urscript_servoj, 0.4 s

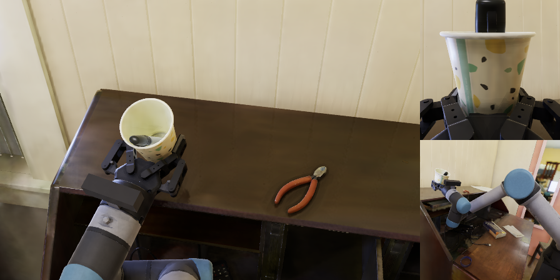R joints -167 -36 76 -237 -114 -7, 802 220 74, 95 -20 26, -20 -98 0, 65. Camera 164 -12 766, 68 15 -72, 21 -98 -1
servoj([-2.9161, -0.6291, 1.3310, -4.1315, -1.9847, -0.1207])
rq_move(59)

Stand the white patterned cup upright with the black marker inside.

servoj([-2.9190, -0.7646, 1.4533, -3.7548, -1.9947, 0.0285])
rq_move(60)
